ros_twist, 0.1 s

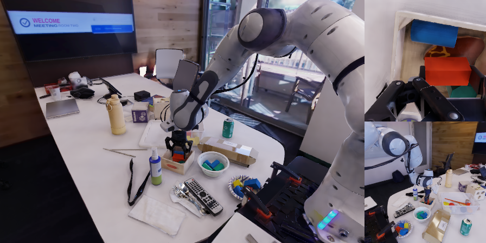R 622 37 53, -2 3 -100, -82 -57 0, 59. Camera 18 530 663, 67 -57 -47, -65 -76 1

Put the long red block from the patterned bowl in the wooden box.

twist: {linear: {x: 0.000, y: 0.000, z: 0.000}, angular: {x: -0.04, y: 0.02, z: 0.00}}
gripper: {position: 0.019}
